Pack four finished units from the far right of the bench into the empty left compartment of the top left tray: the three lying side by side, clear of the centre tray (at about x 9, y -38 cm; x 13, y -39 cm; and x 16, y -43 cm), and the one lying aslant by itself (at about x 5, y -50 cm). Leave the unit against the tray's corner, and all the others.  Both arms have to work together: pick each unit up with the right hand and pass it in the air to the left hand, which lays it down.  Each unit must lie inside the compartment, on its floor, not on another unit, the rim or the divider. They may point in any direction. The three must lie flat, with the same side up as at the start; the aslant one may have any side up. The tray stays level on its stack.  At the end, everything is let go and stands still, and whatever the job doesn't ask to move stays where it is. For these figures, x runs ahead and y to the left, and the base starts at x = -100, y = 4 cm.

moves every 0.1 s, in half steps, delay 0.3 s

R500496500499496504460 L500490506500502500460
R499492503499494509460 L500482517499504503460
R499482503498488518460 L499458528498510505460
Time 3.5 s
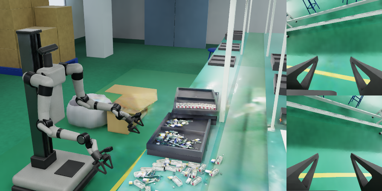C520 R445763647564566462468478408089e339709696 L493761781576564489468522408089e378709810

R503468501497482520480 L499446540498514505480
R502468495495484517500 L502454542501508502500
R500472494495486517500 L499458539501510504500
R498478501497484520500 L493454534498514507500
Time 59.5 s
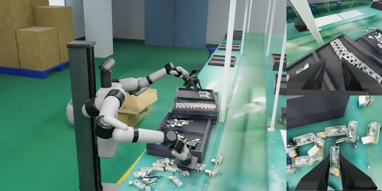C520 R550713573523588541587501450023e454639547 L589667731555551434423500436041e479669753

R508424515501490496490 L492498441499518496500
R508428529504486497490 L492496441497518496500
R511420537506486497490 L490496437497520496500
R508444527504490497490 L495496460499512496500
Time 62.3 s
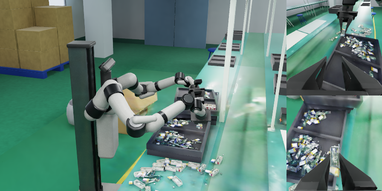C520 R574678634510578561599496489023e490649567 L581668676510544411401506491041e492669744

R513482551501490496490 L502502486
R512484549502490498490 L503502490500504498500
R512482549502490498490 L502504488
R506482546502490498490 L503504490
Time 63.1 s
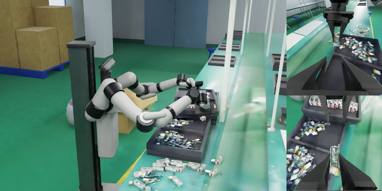C520 R580675651506576565600494499023e498649578 L581669671506544410400506496041e494670742

R504488518500496498490 L501504496
R504490518 L501504496
R502490518500494498490 L501504494
R500490516500494498490 L501504494
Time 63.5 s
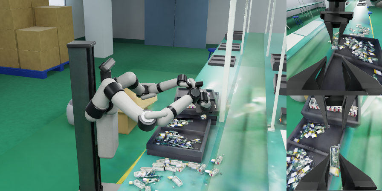C520 R581674654505575566600493500023e500649580 L581669671506544410400507496041e495670742

R497490510 L501502496
R497492504
R497492504
R497492504
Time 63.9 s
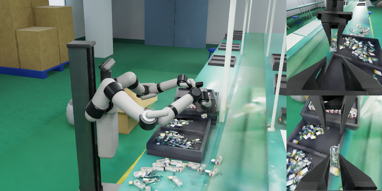C520 R582674657505575566600492501023e501649582 L581669670506544410400507497041e495670742

R497492504
R498494502
hold
hold
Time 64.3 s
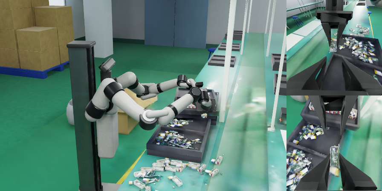C520 R582673657505575566600492502023e501648582 L581669670506544410400507497041e495670742

hold
L501502490502500500500
L503504479506500499500
L504506467506500501500
L505504463506500499500
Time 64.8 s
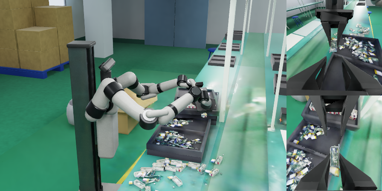C520 R582673657504575566600492502023e501648582 L581670669505544410400507498041e495670741

L506506467
L505508473
L504508481
L502506488
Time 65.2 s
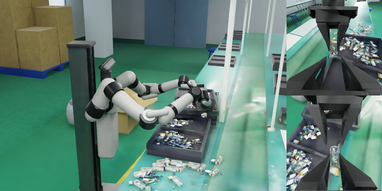C520 R582673657504575566600492502023e501648582 L581671662504548412400508499041e498669739

L503502496500498502477
L502500500500498502477
L500502502500498502488
L500502500500498502491
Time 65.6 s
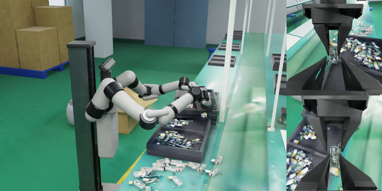C520 R581673657504575566600492503023e501648582 L582672659505547412400508499029e499670738

L498502500500500502491
L498502500500500502491
R500500500500500500514
R500500500500500500513
R500500500500500500510
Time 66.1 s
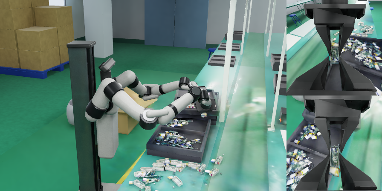C520 R581673657504575566600492503023e501648582 L582672659505548412400508498027e499670738

hold
hold
hold
R499486492
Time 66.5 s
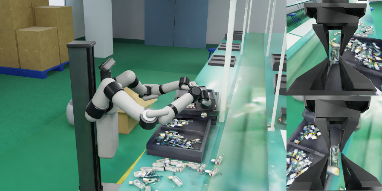C520 R581673657504575566600492503034e501647582 L582672659505548412400507498027e499670738

R500474486
R489468463498498498500 L500494514500498500490
R478468440496498499500 L500488530
R479480448e475472461 L500488528500496500490
R477496449494496499500e473476461 L498488545500490500490
R472508443491494495500 L494490561500484502490
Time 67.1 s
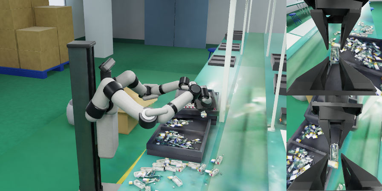C520 R580668651505576564600491504034e499645579 L582672661506548412400507497027e498669739

R467516436491494495500 L501492581502478502490
R478518456 L501498550502486502490
R476518457496498501500 L498502547502484502490
R467514452494494499500 L498500561500478502490
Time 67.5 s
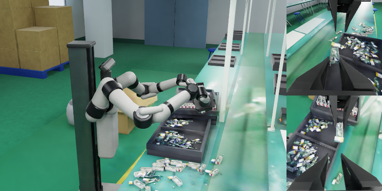C520 R576666641507579561599486507034e493642571 L582669672513548413401506488027e494669743

R463518436492494497500 L499502581503470504490
R466520428492496497500e450480458 L496508577503472504490
R465518434492496499500e451478462 L494510573503474504490
R467518434492496497500 L496508575503472504490
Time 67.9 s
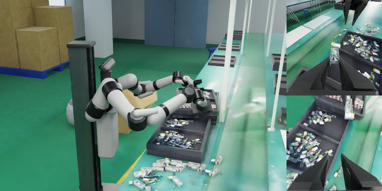C520 R571669631507582557598485510034e486641564 L582668684525549416404505474027e487670748

R468514440493496495500 L496506573503472504490
R468518438494496497500 L496504573501474504490
R469518435492496497500 L498506575501472504490
R479510462 L498504545501484504490
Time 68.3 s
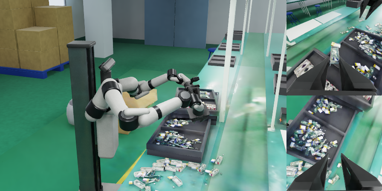C520 R565672619507584553597482515034e477637557 L581669699539550423410504456027e481673751

R477510465496498499500 L498504543502484502490
R472512455496496497500 L496500559502478502490
R470516437494498497500 L496500579503472504490
R471516435494498497500 L498504575501472504490
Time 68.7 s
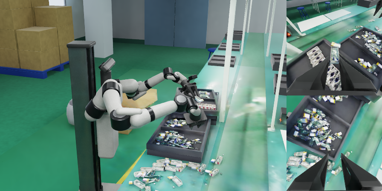C520 R560674610508586550596481518034e469635553 L581670710548552429417502444027e476675752

R468514444494496497500 L498502577501472504490
R470514443494496497500 L499502583502470502490
R470514441494496497500 L499502583502470502490
R470516443494498497500 L497504581501470504490
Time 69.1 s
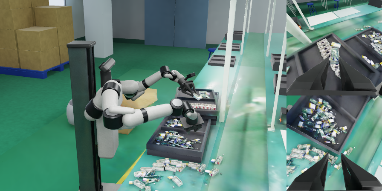C520 R554676598510589546595478522034e461631550 L580669724559554440428500430027e473677752

R470516443491498495500 L497502581501470504490
R471514445494496497500 L497500581502470502490
R471514445494496497500 L497500583502470502490
R470516443494498497500 L497502583501470504490
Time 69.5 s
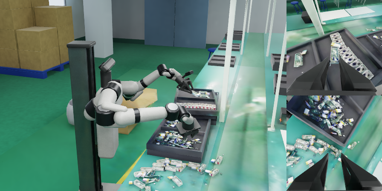C520 R548678585512590541593476526034e453627549 L579670741569556455445500416027e471678752

R472516437492498497500 L497506581501472504490
R469520435492498497500 L497508581502472502490
R472520441494498497500 L494510577502472502490
R469520435492498497500 L495534553500480500490
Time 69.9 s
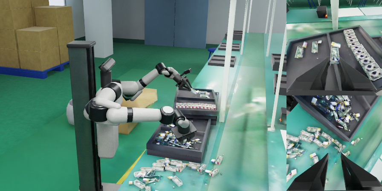C520 R543680575514592537591473531034e447622549 L579672757575559469462500407027e471678752

R467518432492498497500 L498556529500490500490
R473516445494500499500 L498554516
R473522445492498499500 L495540511500496500507
R470528441491496495500 L495534507
